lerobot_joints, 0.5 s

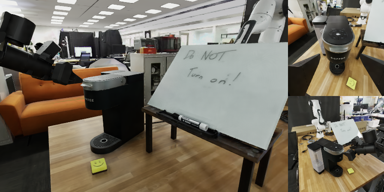R joints 11 81 63 -9 0 0, 437 87 322, 88 17 -45, 19 -98 0, 86. Camera 248 -476 416, 65 71 -28, 73 -68 -1
{"j1.pos": 11.4, "j2.pos": 81.1, "j3.pos": 63.2, "j4.pos": -8.7, "j5.pos": 0.5, "j6.pos": 0.4, "grip.pos": 100}

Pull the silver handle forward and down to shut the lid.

{"j1.pos": 11.5, "j2.pos": 80.8, "j3.pos": 63.6, "j4.pos": -9.1, "j5.pos": 0.3, "j6.pos": 0.4, "grip.pos": 99}
